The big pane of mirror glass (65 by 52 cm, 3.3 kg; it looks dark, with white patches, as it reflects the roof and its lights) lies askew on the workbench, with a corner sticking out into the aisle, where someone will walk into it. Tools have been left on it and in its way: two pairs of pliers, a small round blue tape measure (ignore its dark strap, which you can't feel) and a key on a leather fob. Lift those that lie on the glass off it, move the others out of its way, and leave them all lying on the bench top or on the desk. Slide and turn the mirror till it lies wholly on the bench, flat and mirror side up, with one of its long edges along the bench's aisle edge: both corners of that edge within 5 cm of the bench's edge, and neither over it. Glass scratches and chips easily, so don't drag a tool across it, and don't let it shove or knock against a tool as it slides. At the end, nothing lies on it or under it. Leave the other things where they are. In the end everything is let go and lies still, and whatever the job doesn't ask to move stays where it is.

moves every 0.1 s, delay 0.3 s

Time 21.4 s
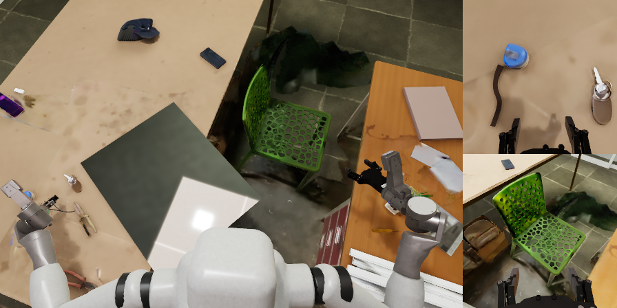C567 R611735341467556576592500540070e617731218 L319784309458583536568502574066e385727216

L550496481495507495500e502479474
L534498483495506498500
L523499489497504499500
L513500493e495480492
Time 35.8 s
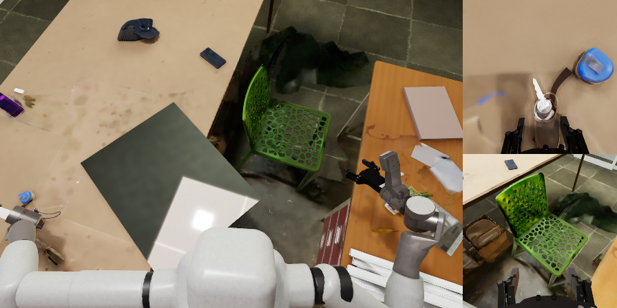C567 R608737341464555575590500543070e617731218 L293795296449585514531503595052e373696236

R455535501500481504490 L532483518507505500494
R450538502501480504493 L539492521507506501494
R447538502501479505490 L542498518505507502492
R447538502501479505493 L542499517504507502495
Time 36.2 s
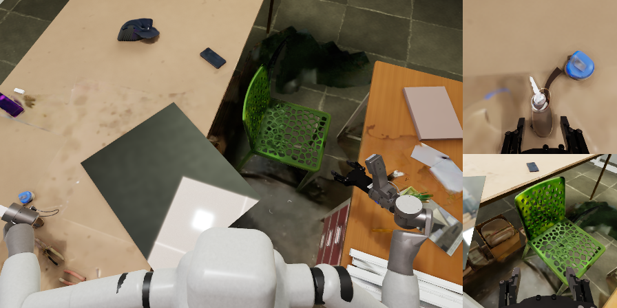C567 R594746342448552568580501560063e617731220 L300786299448583519534500594050e375703225

R448538503501479504491 L542500516504507501493
R447538503502478504494 L542500516504508502495
R448537503502479504491 L541500515504507502493
R448536504502479504493 L542501515504507502495
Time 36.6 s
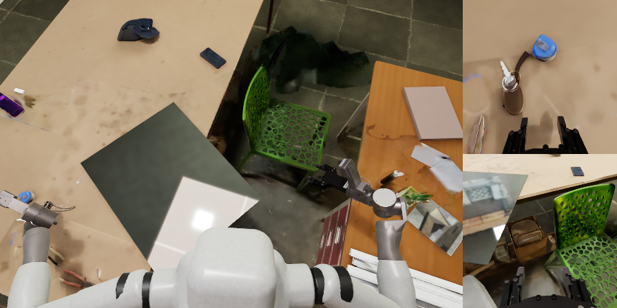C567 R573761342427546551558503581052e620731228 L316785307448581529544495590041e377707217

R448534505502479504490 L542500516504508502493
R447532507503479504493e479526552 L542501515503508501495
R449529508503481504492e475523551 L542500514503507502493
R454528507503482504495 L542500515504507502495
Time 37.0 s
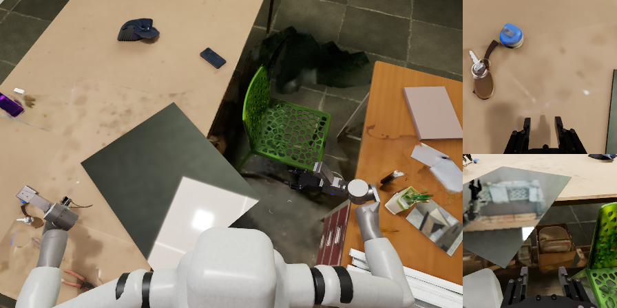C567 R552777342413541526530504595042e618736245 L332785314449577539553492584033e378709214

R466519506502487503495 L540502515503507501494e500503503
R477512506501492502500 L537503514503506502500e498502507
R489506504501496501500e498495518 L531506515503504501500
R493504502500498501500e505490513 L527510514501503500500
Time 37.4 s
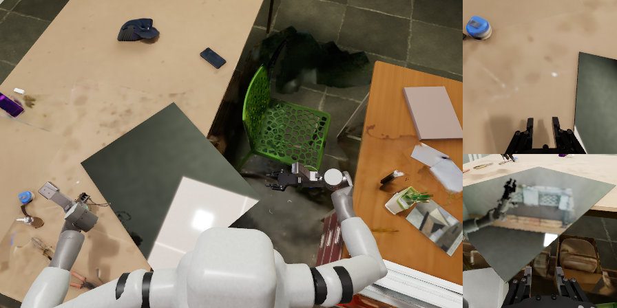C567 R534789343407536505506501600034e610744261 L348785319451574547561490578025e378709215

R498505501500498499500 L519512512
R497504501500498500500 L516513511
R495503501500498500500 L510510508
R494504500500498500500e502494510 L506505506
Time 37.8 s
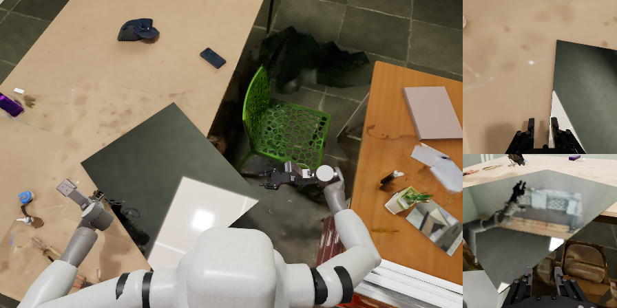C567 R531790344406534501501501600032e607744267 L359789325452572551564489576023e376707221

R496502500e504493508 L502501504
R501502500 L501499502
R502500501
hold
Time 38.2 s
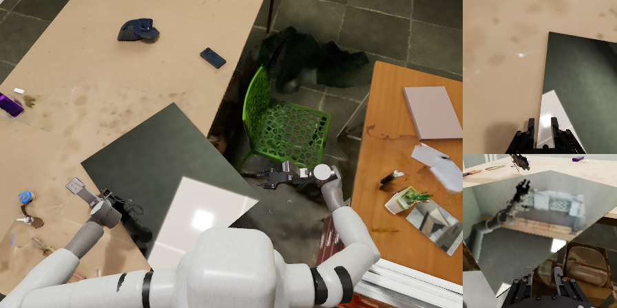C567 R528792343406534499499501600032e607743270 L362792327453572550565490576023e374703229

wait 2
R500503500 L500501501
R499506500 L500503501
R498509499 L500507501
R497511498e500497506 L499509501
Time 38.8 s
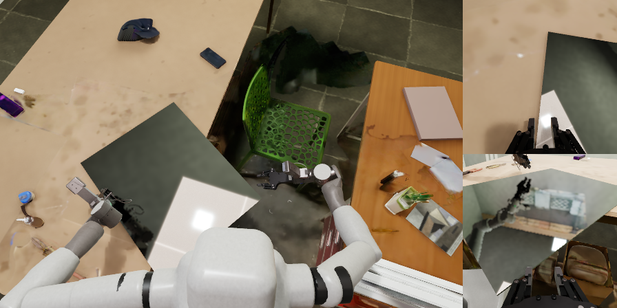C567 R529792343406534499499500600032e607742270 L362792327452572551564489576023e373702230

R497511498e501495507 L498509501
R499512498 L499508502
R499508499 L500506501
R497506498 L500505500
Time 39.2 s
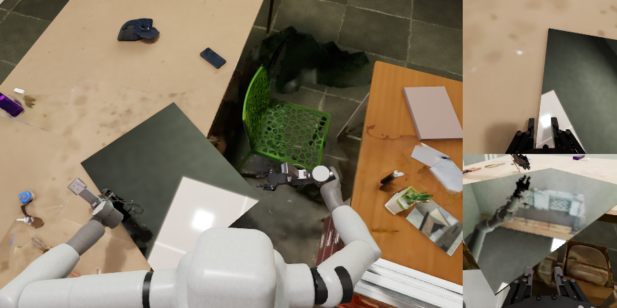C567 R528796343406534499499500600032e607742271 L362796327452572551565490575023e373701233

R497504497 L500504500
R496504496e503495503 L500504499
R496502496e504494504 L499504500
R497501496 L499504500
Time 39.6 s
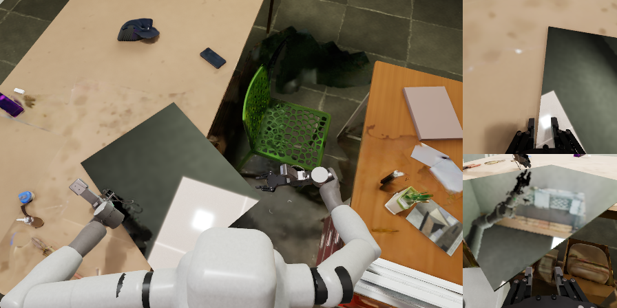C567 R528798343406534499499500600032e607742272 L362798327452572551565489575023e374705231

R498500499 L500503500
hold
hold
hold
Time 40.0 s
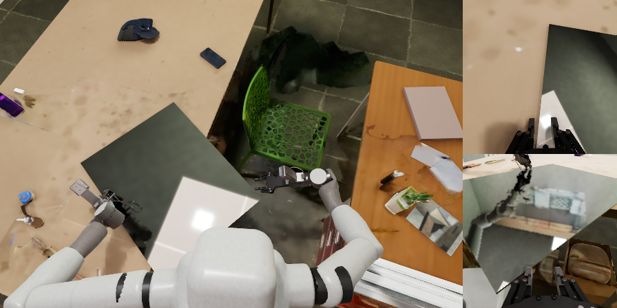C567 R526799341406534499499500600032e608741273 L362799327452572551565489576023e374707231

hold
R498500499 L501501500
R497501498 L502501501
R496501497 L502501502
R496501496 L502502502
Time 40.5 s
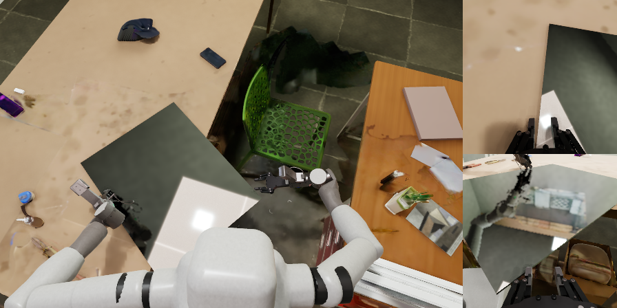C567 R526799341406534499499500600032e608741273 L362799327452572551565489576023e374708231

R496500495501499500500 L502502503500501500500
R496500493e505494501 L501501504
R496500490501498500500e506494500 L500502506500503500500
R495500488502497500500 L500502508500503499500
